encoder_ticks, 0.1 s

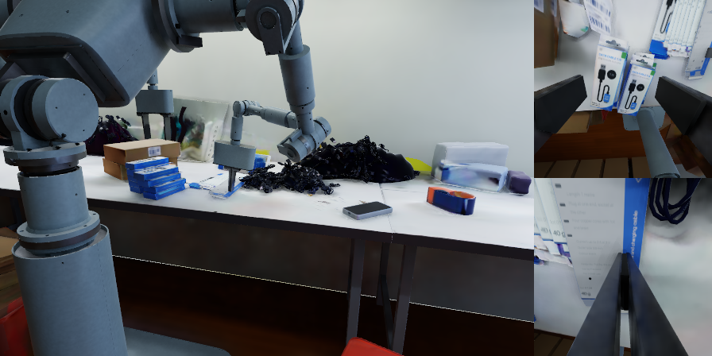R joints -12 86 -149 83 -148 90 56, 456 -91 19, 3 13 -99, 3 -99 -13, 0. L joints -13 83 -37 -101 -57 123 -67, 433 201 211, 1 0 -100, -10 -100 0, 87. Camera -647 -542 382, 93 26 -26, 27 -96 0
1914,3024,357,2990,367,3066,2686,0,1903,2987,1624,897,1396,3445,1291,87

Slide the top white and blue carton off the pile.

1914,3022,354,2999,372,3078,2688,14,1903,2987,1624,897,1396,3445,1291,87
